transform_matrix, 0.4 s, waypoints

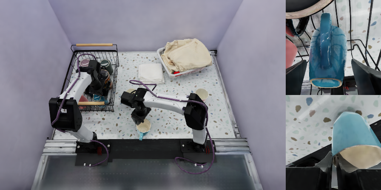R 115 40 98, -1 -2 -100, -58 -81 2, 8. L 280 280 111, 16 0 -99, -15 -99 -3, 84. Camera -183 2 957, 49 1 -87, -1 -100 -1
right matrix: 0.813 -0.582 -0.006 0.115 -0.582 -0.813 -0.018 0.040 0.005 0.018 -1.000 0.098; gripper: 0.008
left matrix: 0.976 -0.153 0.156 0.280 -0.156 -0.988 0.002 0.280 0.154 -0.026 -0.988 0.111; gripper: 0.084

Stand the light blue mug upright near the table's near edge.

right matrix: 0.973 -0.230 -0.035 0.117 -0.230 -0.973 -0.016 0.012 -0.030 0.023 -0.999 0.151; gripper: 0.000
left matrix: 0.978 -0.152 0.140 0.270 -0.155 -0.988 0.009 0.281 0.137 -0.031 -0.990 0.119; gripper: 0.086
